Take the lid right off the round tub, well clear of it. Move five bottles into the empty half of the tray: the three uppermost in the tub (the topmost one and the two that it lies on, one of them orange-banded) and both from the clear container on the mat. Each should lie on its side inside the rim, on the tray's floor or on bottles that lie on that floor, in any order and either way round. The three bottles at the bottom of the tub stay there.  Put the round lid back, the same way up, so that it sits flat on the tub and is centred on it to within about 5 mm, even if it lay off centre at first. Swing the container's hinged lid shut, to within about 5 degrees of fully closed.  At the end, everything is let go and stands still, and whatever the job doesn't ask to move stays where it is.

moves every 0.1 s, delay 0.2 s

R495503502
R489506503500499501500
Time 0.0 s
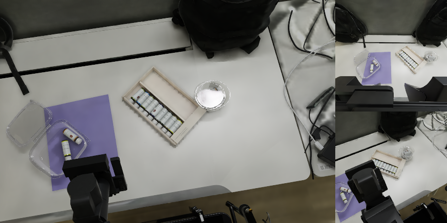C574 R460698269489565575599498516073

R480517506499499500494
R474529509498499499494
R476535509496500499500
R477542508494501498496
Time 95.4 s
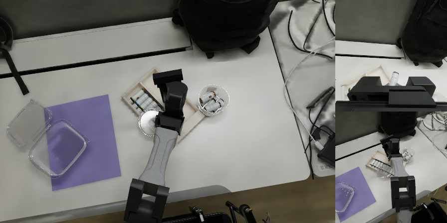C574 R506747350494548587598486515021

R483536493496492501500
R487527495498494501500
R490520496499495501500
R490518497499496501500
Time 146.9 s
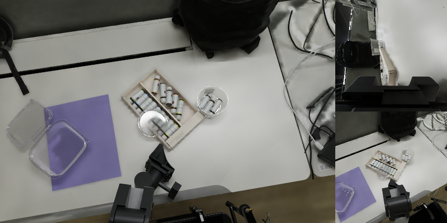C574 R497767296550536579483593468029

R506486500505503500500
R506488500504503500500
R505491499503503500500
R504492499502502499500
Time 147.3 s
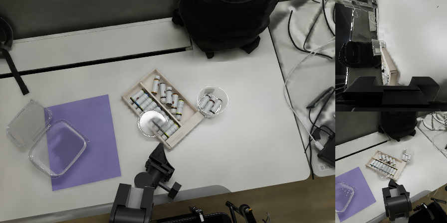C574 R497765296551534579483594471029

R502493500
R501494501
R501495501
R500497501
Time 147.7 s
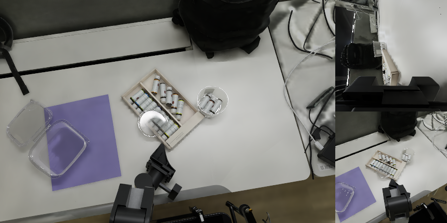C574 R498764296553533578483594472029

hold
hold
hold
R501501501
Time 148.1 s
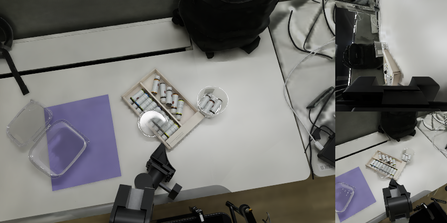C574 R498763296553532579483595473029

R502501502
R505501505
R507501507
R508501511
R507502512
R503505509498497501500
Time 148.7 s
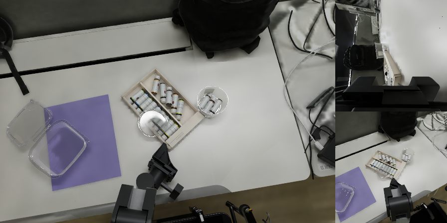C574 R502762297555531578483595475029

R502506508498497501500
R503506509498497501500
R505506510498498501500
R506506510498498500500
